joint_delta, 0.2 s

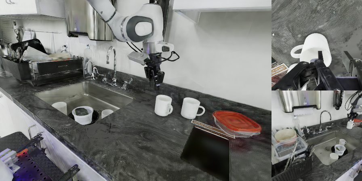R joints 19 17 -39 -116 13 139 3, 603 -207 143, 16 -11 -98, 51 86 -1, 38. Camera 16 -456 360, 80 48 -37, 54 -84 8

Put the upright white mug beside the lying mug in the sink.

R477544519556534485481499
